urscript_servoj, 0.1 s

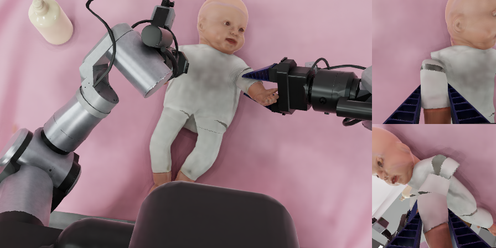R joints -67 -54 99 -63 -6 -48 99, 405 -94 100, 14 83 -54, -76 -26 -59, 42. L joints -38 20 -23 -100 26 96 56, 430 92 106, 33 -13 -94, -11 -99 11, 41. Camera 138 8 1126, 15 2 -99, 15 -99 0
servoj([-1.1662, -0.9402, 1.7318, -1.1034, -0.0996, -0.8363, 1.7233]) # right
rq_move(152) # right
servoj([-0.6556, 0.3486, -0.3988, -1.7374, 0.4474, 1.6761, 0.9730]) # left
rq_move(153) # left

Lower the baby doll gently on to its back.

servoj([-1.1588, -0.9404, 1.7191, -1.0987, -0.1003, -0.8403, 1.7215]) # right
rq_move(255) # right
servoj([-0.6685, 0.3684, -0.4153, -1.7328, 0.4627, 1.6651, 0.9624]) # left
rq_move(255) # left
